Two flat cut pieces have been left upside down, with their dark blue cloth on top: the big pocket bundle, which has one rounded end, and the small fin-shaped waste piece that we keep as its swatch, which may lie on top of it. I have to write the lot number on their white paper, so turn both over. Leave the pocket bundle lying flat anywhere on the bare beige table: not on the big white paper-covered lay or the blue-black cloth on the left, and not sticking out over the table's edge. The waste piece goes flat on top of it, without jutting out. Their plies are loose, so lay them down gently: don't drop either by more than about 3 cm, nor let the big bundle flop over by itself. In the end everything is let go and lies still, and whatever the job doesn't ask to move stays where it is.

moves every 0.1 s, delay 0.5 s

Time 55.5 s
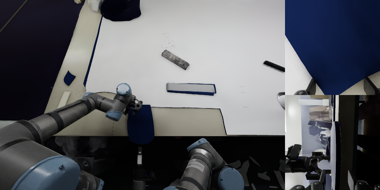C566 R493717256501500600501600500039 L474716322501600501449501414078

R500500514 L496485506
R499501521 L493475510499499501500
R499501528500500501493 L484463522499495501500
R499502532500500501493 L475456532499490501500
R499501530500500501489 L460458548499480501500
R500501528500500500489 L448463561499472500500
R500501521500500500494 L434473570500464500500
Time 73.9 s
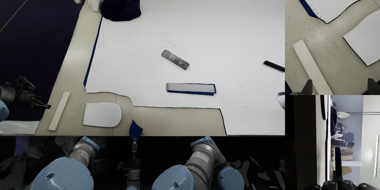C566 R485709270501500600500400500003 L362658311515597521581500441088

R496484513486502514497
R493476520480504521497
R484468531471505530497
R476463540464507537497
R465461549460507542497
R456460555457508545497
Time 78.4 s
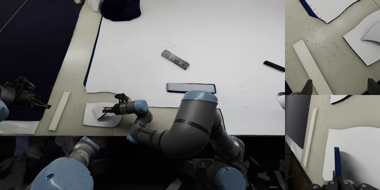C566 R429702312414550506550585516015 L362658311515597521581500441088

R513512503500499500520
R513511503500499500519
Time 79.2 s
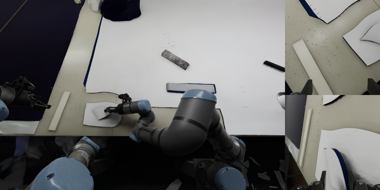C566 R434706314414550505551585516044 L362658311515597521581500441088

R534461510
R539449512
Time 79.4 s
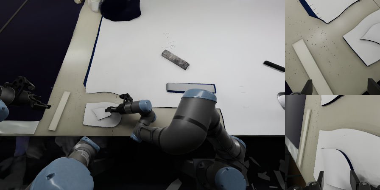C566 R436707314414550505551585515045 L362658311515597521581500441088

R547437514500500500512
R552430515500500500512
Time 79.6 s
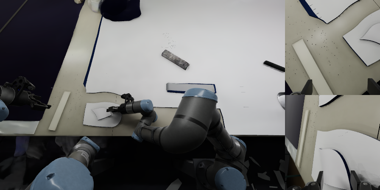C566 R439708315414551505551585515046 L362658311515597521581500441088

R554430515500500500521
R553433515501500500520
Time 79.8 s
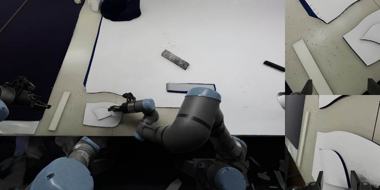C566 R442705316414551505551585515046 L362658311515597521581500441088

R544445512501499500512
R535456509501499500511
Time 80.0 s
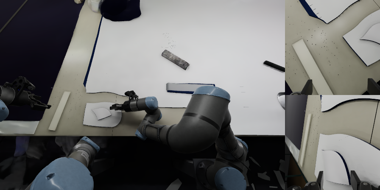C566 R447698318414551505551585515046 L362658311515597521581500441088

R524471505
R515482503
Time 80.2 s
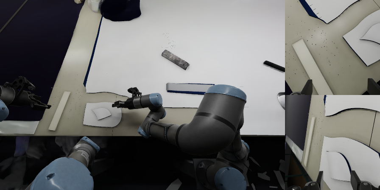C566 R453690320414551506551585515058 L362658311515597521581500441088

R508490501
R504494500
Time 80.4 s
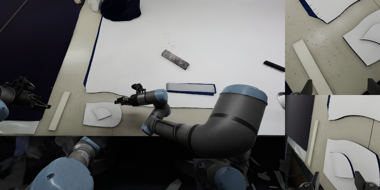C566 R459682322414551506551585515067 L362658311515597521581500441088

R502497499
R501498499
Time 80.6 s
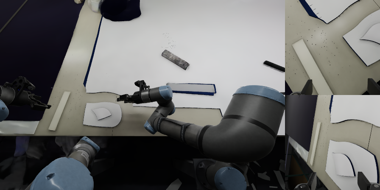C566 R463677323414551506551585516070 L362658311515597521581500441088

R501498499
hold
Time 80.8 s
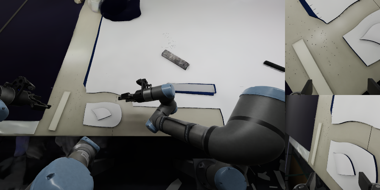C566 R465676323414551505551585516070 L362658311515597521581500441088

hold
hold
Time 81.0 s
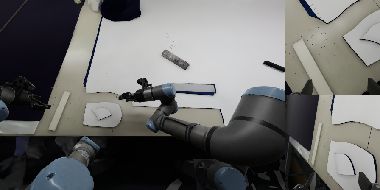C566 R465675324414551505551585516070 L362658311515597521581500441088

hold
hold
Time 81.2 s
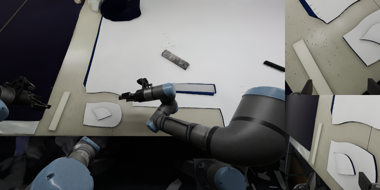C566 R465675323414551505551585516070 L362658311515597521581500441088

hold
hold
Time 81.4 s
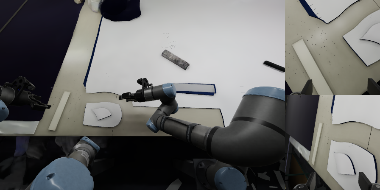C566 R465675323414551505551585516070 L362658311515597521581500441088

hold
hold
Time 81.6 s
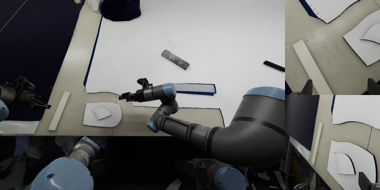C566 R465675323414551505551585516070 L362658311515597521581500441088

hold
hold
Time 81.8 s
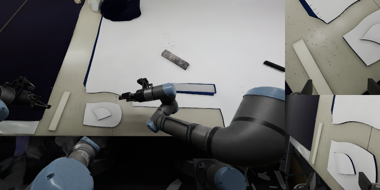C566 R465675323414551505551585516070 L362658311515597521581500441088

hold
hold
